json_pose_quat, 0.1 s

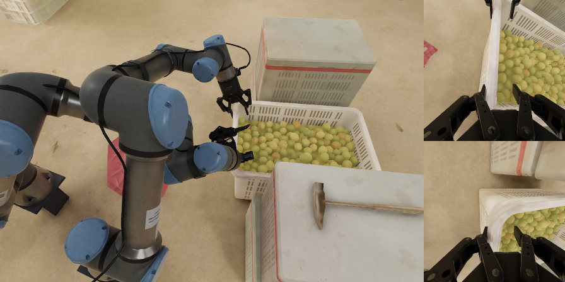R 681 -293 279, -5 -47 -88, 52 -76 38, 56. L 486 -402 287, 58 -2 -82, 52 -76 38, 56. Camera 42 -585 1073, 48 32 -82, 56 -83 0
{"right": {"position": [0.681, -0.293, 0.279], "rotation": [0.225, 0.935, 0.259, -0.089], "gripper": 0.056}, "left": {"position": [0.486, -0.402, 0.287], "rotation": [0.112, 0.896, 0.324, 0.283], "gripper": 0.056}}

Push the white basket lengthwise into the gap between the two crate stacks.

{"right": {"position": [0.679, -0.290, 0.283], "rotation": [0.229, 0.934, 0.259, -0.086]}, "left": {"position": [0.485, -0.402, 0.285], "rotation": [0.113, 0.896, 0.324, 0.283]}}
